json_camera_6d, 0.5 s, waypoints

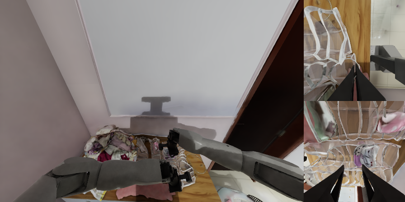R 153 419 678, -2 89 45, -6 -45 89, 46. L 168 543 544, 45 80 40, -1 46 -89, 3. Base. Camera 800, -1 -89 -45
{"right": {"position": [0.153, 0.419, 0.678], "rotation": [-0.998, 0.008, -0.061, -0.058, -0.446, 0.893], "gripper": 0.046}, "left": {"position": [0.168, 0.543, 0.544], "rotation": [0.892, -0.397, -0.216, -0.012, 0.457, -0.890], "gripper": 0.003}, "base": [0.000, 0.000, 0.000]}

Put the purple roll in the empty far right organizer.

{"right": {"position": [0.163, 0.423, 0.691], "rotation": [-0.998, 0.010, -0.060, -0.058, -0.453, 0.889], "gripper": 0.048}, "left": {"position": [0.168, 0.543, 0.544], "rotation": [0.892, -0.397, -0.216, -0.012, 0.457, -0.890], "gripper": 0.000}, "base": [0.000, 0.000, 0.000]}
